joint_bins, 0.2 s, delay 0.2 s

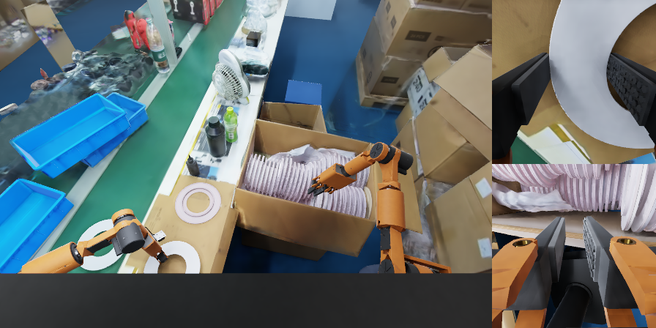R joints 125 -89 -75 -65 12 95 0, 510 -266 121, 14 31 -94, -19 -92 -33, 17. L joints -90 -66 146 -107 -13 87 -14, 299 313 33, -1 0 -100, -69 -73 0, 49. Torso joints 148. Base. Camera 59 0 924, 59 0 -81, 0 -100 0

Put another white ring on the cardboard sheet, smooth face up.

131 129 118 139 112 114 136 68 130 125 123 128 130 129 132 21 128 128 128 128
